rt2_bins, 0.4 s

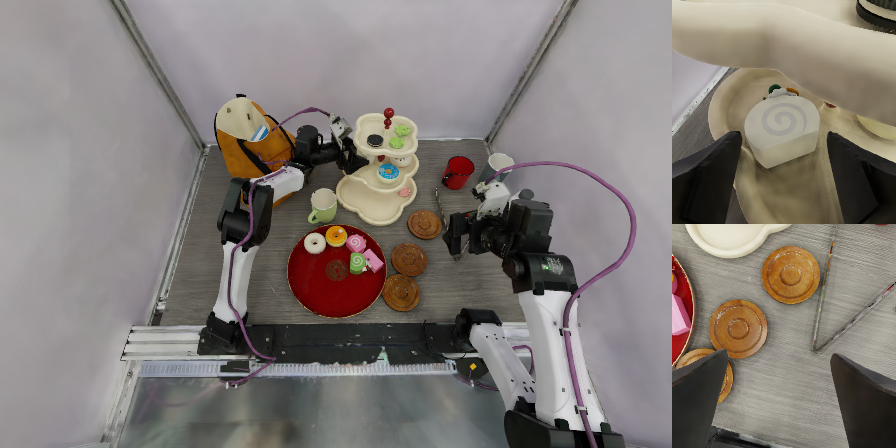R 217 -283 220, 77 20 -61, 25 -97 0, 82. L 536 -51 169, 36 -93 -7, -93 -36 2, 70. Camera -116 16 854, 50 2 -87, -1 -100 -2

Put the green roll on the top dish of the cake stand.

0 128 128 128 128 128 128 10 122 139 140 128 128 128 45
